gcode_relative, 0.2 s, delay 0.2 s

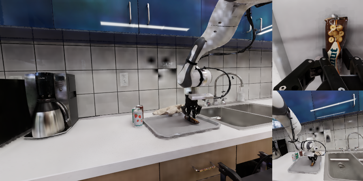R 554 -88 22, 0 0 -100, 12 99 0, 32. Camera -58 426 282, 97 -23 -7, -23 -97 -4

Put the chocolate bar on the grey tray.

G91 G1 X0.5 Y-0.3 Z0.3 A0.0 B0.0 C0.0 S0.4
